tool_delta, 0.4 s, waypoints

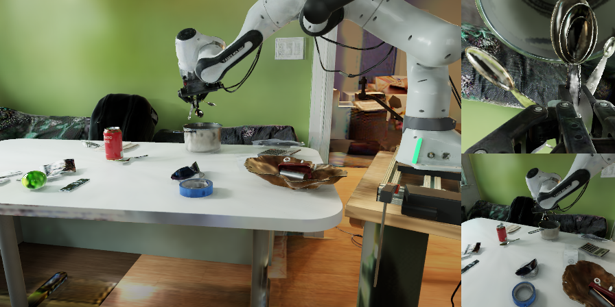R -149 159 1436, 1 77 63, -97 16 -18, 14. Camera 352, 0 25 97, 100 0 0

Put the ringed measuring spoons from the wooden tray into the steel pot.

R518504528500500500486
